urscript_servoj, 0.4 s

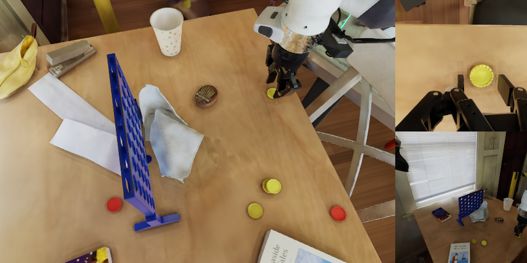R joints -19 7 -2 -171 -20 179 28, 293 -77 27, 1 0 -100, 48 88 0, 47. Camera 714 81 587, -30 -32 -90, -73 68 -1
servoj([-0.3307, 0.1287, -0.0308, -2.9802, -0.3430, 3.1267, 0.4905])
rq_move(119)

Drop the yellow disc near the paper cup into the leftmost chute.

servoj([-0.2865, 0.1948, -0.0660, -2.9485, -0.3423, 3.1531, 0.5185])
rq_move(121)
